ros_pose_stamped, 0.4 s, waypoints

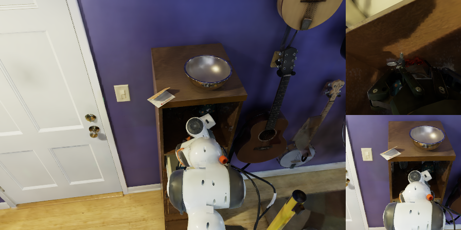R 718 -92 237, 60 -19 -78, 31 95 1, 48. Camera -172 119 1278, 70 -5 -71, -7 -100 0
pose: {position: {x: 0.7178, y: -0.0921, z: 0.2371}, orientation: {x: 0.151, y: 0.930, z: -0.050, w: 0.330}}
gripper: {position: 0.0481}

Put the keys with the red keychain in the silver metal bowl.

pose: {position: {x: 0.6771, y: -0.0932, z: 0.2750}, orientation: {x: 0.143, y: 0.934, z: -0.048, w: 0.323}}
gripper: {position: 0.0081}
